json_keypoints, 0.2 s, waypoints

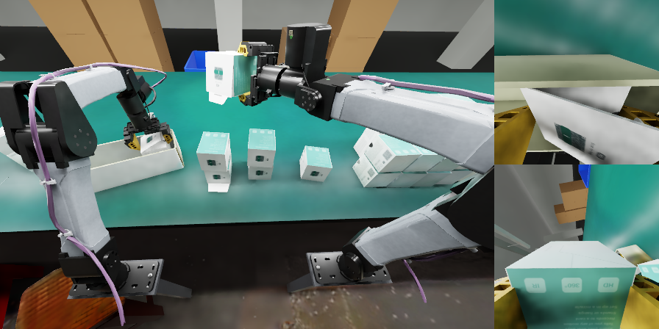R 401 -26 357, 72 68 -15, -23 3 -97, 81. L 414 307 99, -4 -2 -100, 33 -95 1, 92. Camera -72 -17 548, 64 -4 -77, -4 -100 2
{"right": {"points": [314.0, -107.4, 375.3, 412.4, -28.0, 406.6, 389.1, -24.8, 308.2]}, "left": {"points": [418.7, 310.2, 218.6, 432.3, 254.4, 99.3, 395.8, 360.5, 98.3]}}

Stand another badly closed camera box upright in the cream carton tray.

{"right": {"points": [314.1, -107.4, 375.5, 411.2, -27.7, 401.3, 390.3, -25.0, 313.5]}, "left": {"points": [412.7, 308.3, 228.2, 416.3, 253.6, 107.4, 379.5, 360.4, 110.8]}}
